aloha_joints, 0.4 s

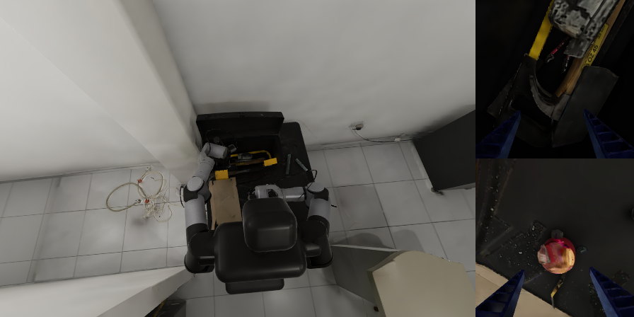R joints -51 -35 75 -114 -38 84 53, 250 -52 62, 17 0 -98, -79 -60 -14, 81. L joints -73 25 -59 -34 76 65 126, 519 126 91, 12 -17 -98, -85 -53 -2, 79. Camera 49 56 1369, 35 -1 -94, -9 -100 -2
[-1.279, 0.435, -1.037, -0.590, 1.329, 1.132, 2.193, 0.76, -0.898, -0.616, 1.307, -1.998, -0.664, 1.460, 0.921, 0.79]

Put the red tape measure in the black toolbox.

[-1.279, 0.435, -1.037, -0.590, 1.329, 1.132, 2.193, 0.77, -0.893, -0.591, 1.329, -1.958, -0.632, 1.452, 0.923, 0.78]
